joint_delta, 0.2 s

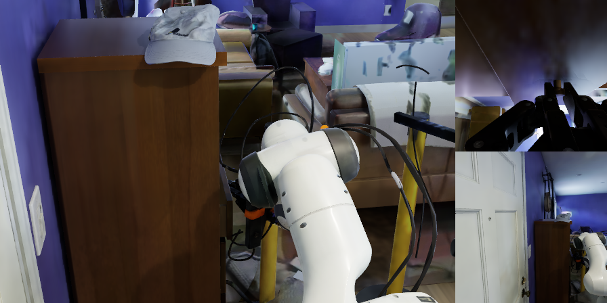R joints -62 51 -21 -96 140 107 -54, 770 295 -56, 59 81 -1, 0 1 100, 16. Camera -639 126 749, 89 11 -44, 12 -99 0

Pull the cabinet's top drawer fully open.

R451515483514456457524484
